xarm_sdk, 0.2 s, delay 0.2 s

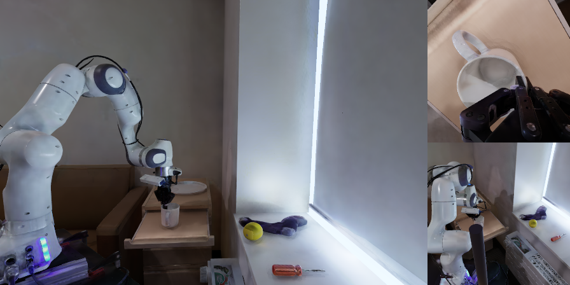R 551 48 61, -2 0 -100, -2 100 0, 6. Camera -197 -842 527, 79 61 -12, 61 -79 0
arm.set_servo_cartesian([551.4, 47.9, 61.2, -179.9, -1.4, -178.7])
arm.set_gripper_position(56)

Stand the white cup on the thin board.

arm.set_servo_cartesian([569.6, 45.9, 60.5, -180.4, -0.1, -179.3])
arm.set_gripper_position(0)
